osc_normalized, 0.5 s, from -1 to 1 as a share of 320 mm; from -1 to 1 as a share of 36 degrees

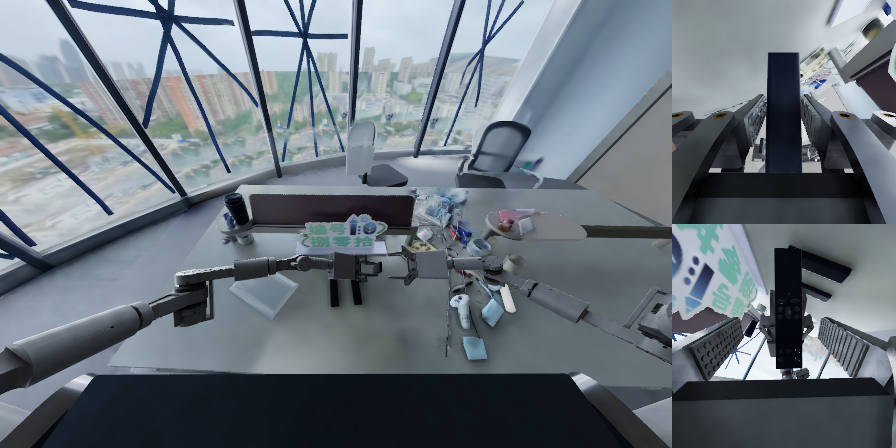R 483 -210 190, 25 88 -40, -89 4 -46, 78. L 498 -159 142, 18 -88 -43, 89 -4 46, 37. Base. Camera 58 -2 811, 73 0 -68, 0 -100 0

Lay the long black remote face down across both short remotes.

[0.017, -0.082, -0.018, -0.108, -0.136, 0.166, -1.00, -0.004, 0.063, -0.008, 0.077, -0.286, -0.258, 1.00, 0.000, 0.000, -0.002]
